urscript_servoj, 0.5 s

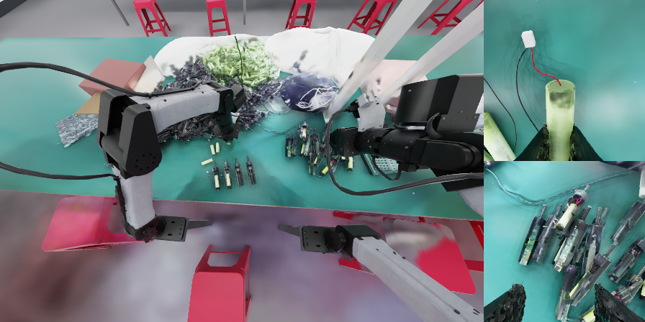R joints 5 60 57 -48 -5 -6, 284 -268 216, 61 14 -78, 22 -97 1, 46. L joints -32 128 102 -63 -1 -24, 369 81 41, 1 0 -100, -16 -99 0, 13. Camera 48 -14 563, 39 5 -92, 6 -100 -3
servoj([0.0952, 1.0473, 0.9921, -0.8431, -0.0806, -0.1117]) # right
rq_move(130) # right
servoj([-0.5570, 2.2423, 1.7844, -1.0945, -0.0089, -0.4106]) # left
rq_move(218) # left

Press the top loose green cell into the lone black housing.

rq_move(131) # right
servoj([-0.6998, 2.0140, 1.5125, -0.9833, 0.0081, -0.7299]) # left
rq_move(255) # left
